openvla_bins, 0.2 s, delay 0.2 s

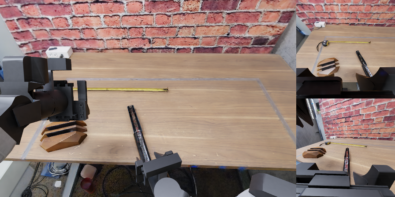R -4 198 583, -34 -59 74, 94 -20 27, 59. L -213 42 513, 4 -11 99, 100 -2 -4, 74. Camera 624, -2 -69 -72

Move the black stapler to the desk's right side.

128 128 128 128 128 128 212 128 128 128 128 128 128 254
